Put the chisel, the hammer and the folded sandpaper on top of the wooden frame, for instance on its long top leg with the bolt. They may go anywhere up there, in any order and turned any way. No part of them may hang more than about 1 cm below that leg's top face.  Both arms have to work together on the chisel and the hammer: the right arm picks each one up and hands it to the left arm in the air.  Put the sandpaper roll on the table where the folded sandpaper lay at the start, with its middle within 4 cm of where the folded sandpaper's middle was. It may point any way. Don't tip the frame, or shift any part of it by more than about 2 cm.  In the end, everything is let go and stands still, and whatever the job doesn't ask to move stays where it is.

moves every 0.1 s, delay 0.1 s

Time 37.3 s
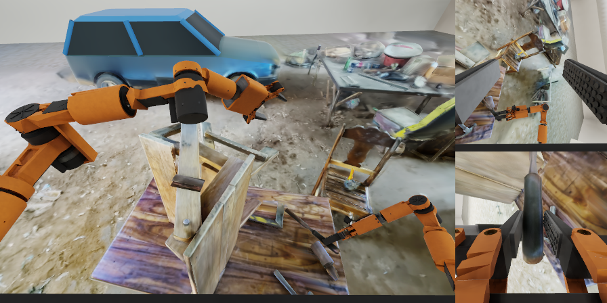C541 R598687342420559490551577539027e641631278 L541576389566552554562422500072e412553332 E500541

R492458516491508514490
R492458516491508514490
R491457517492507514490
R491457517493507514490
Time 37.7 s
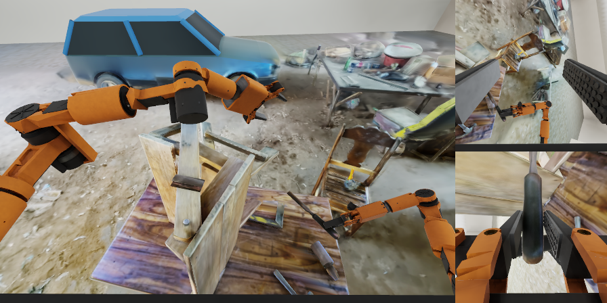C541 R595671348410542492540589523027e640628284 L541576389566552554562422500072e412553332 E500541

R490458516493508514490
R489458515493508514490
R485458516493507515490
R483458516494507515490
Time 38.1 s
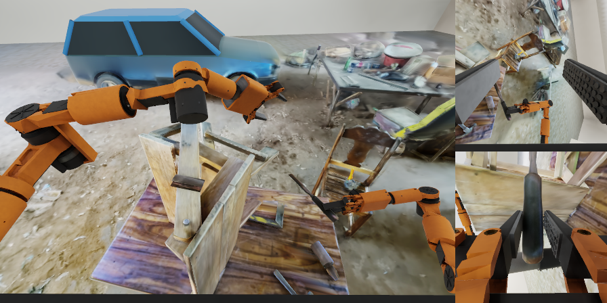C541 R590653355402522500522597509027e637628287 L541576389566552554562422500072e412553332 E500541

R479458516495508515490
R477459515495508516490
R475459515496508516490
R474459515496508516490
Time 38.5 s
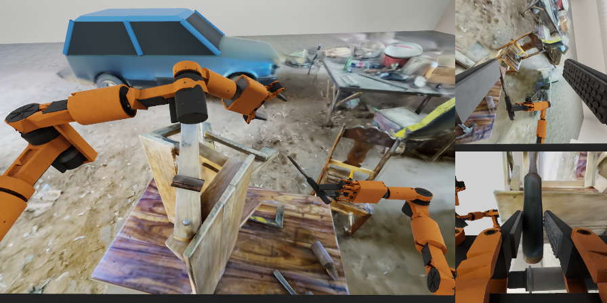C541 R581635362401500511499600499027e628633285 L541576389566552554562422500072e412553332 E500541

R474459515496508516490
R473459515497508516490
R473458515498508516490
R474458515498508516490
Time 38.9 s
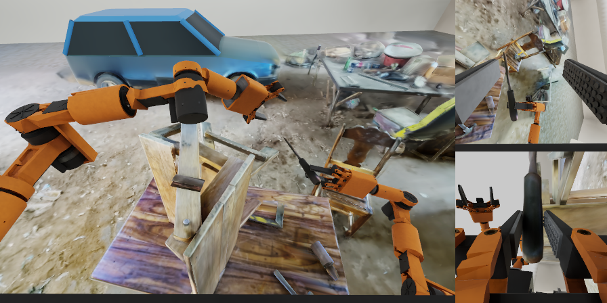C541 R569617369405478523476597495027e613639282 L541576389566552554562422500072e412553332 E500541

R474459515498508517490
R474459515498508517490
R474459514499507515490
R474460513499507514490
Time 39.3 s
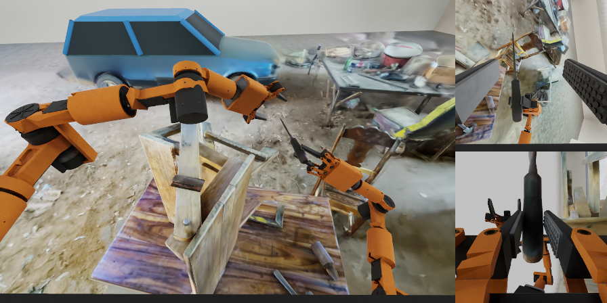C541 R558601375416457534453588496027e595642278 L541576389566552554562422500072e412553332 E500541

R475462511500506512490
R476464509500504510490
R478466506500503507490
R478467504500502505490
